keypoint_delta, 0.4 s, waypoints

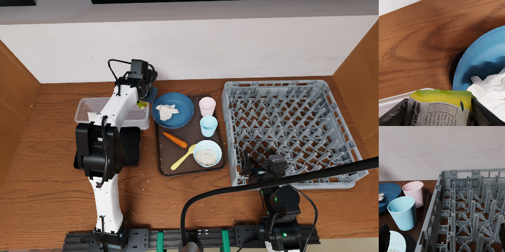R 225 649 263, -12 8 99, 99 7 12, 91. L -187 705 566, 0 84 55, 96 15 -23, 48. Camera 849, -1 87 50, 100 1 0

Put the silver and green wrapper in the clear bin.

R500500500500500500500500500 L417489497518513452567505507
